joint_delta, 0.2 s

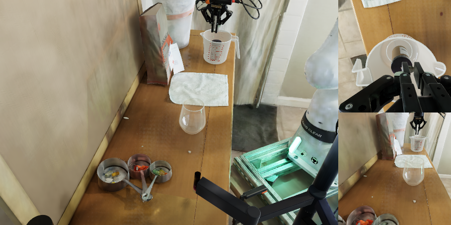R joints -3 8 9 -118 -4 126 56, 573 56 160, 2 -1 -100, 73 69 1, 13. Camera -415 715 680, 70 -32 -64, -41 -91 0

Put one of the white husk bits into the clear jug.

R486528492528503493460487
